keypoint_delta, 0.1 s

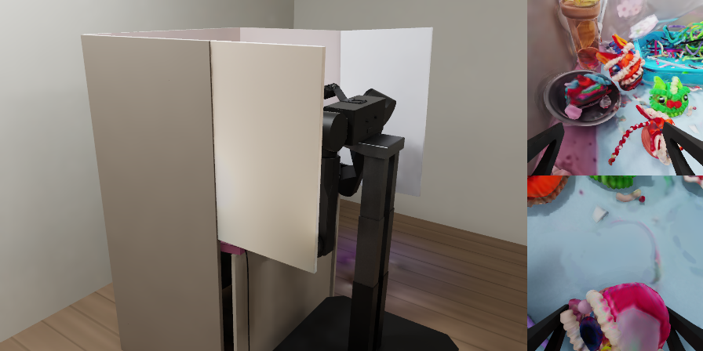R -16 767 1848, -44 90 -6, -12 0 99, 87. L -179 679 1648, -74 38 55, 60 -1 80, 99. Camera 798, 0 34 94, 100 0 0

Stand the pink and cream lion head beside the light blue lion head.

R509501504493498507500499497
